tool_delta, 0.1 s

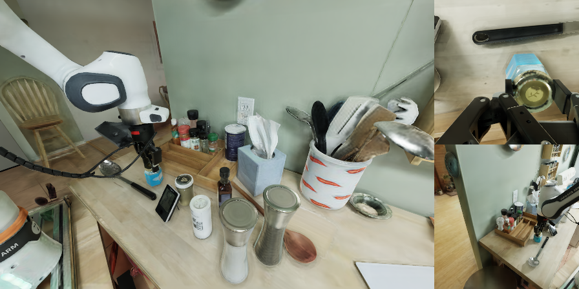R -239 349 457, -1 100 -1, -77 0 64, 50. Camera 424, -1 51 86, 100 3 0

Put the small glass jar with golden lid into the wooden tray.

R496500457500498499460
